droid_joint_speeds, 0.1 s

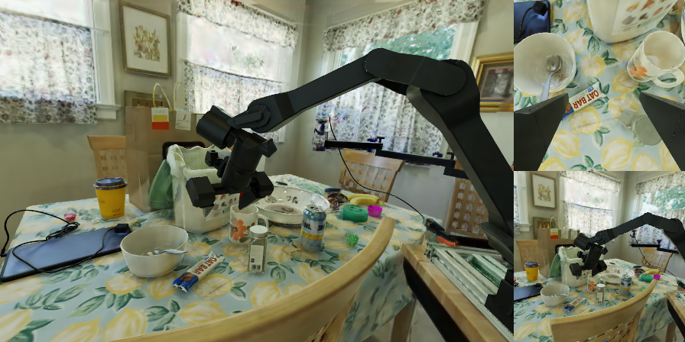R joints -10 127 100 -38 17 32, 505 -141 152, 35 -36 -86, -72 -69 0, 86. Camera 365 348 356, 14 -97 -21, -99 -16 7

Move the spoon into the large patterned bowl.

[0.48, 0.47, 0.59, -0.11, 0.00, 0.05, 0.00]
